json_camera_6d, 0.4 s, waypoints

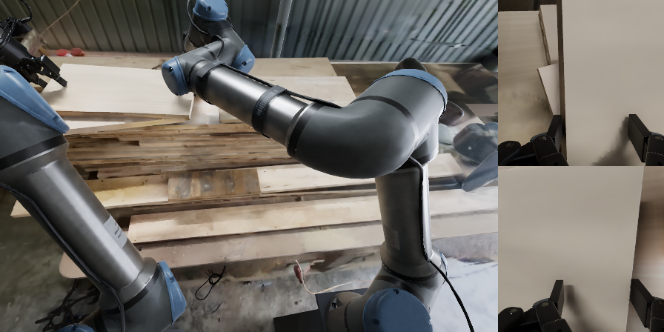R -217 -258 810, -42 37 83, 91 16 40, 62. L -636 -266 782, 25 39 88, 97 -12 -22, 62. Camera 849, 9 -56 -82
{"right": {"position": [-0.217, -0.258, 0.810], "rotation": [-0.019, -0.915, 0.403, 0.905, 0.155, 0.395], "gripper": 0.062}, "left": {"position": [-0.636, -0.266, 0.782], "rotation": [-0.015, -0.911, 0.411, 0.968, -0.116, -0.221], "gripper": 0.062}}

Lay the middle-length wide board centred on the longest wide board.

{"right": {"position": [-0.221, -0.268, 0.791], "rotation": [-0.026, -0.915, 0.402, 0.901, 0.153, 0.407], "gripper": 0.062}, "left": {"position": [-0.628, -0.280, 0.765], "rotation": [-0.010, -0.912, 0.409, 0.966, -0.114, -0.231], "gripper": 0.062}}
